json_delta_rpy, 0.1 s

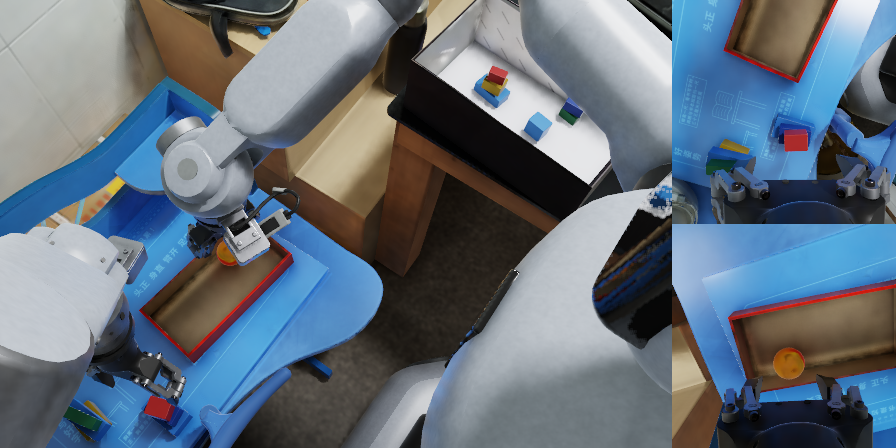R 476 -19 27, 17 -4 -99, 28 96 0, 63. L 405 220 75, -12 16 -98, -94 -34 6, 90. Camera 126 184 912, 24 -33 -91, -81 -58 0

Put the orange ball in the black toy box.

{"right": {"position": {"x": 0.4, "y": -0.3, "z": -6.2}, "grip": 0.68}}
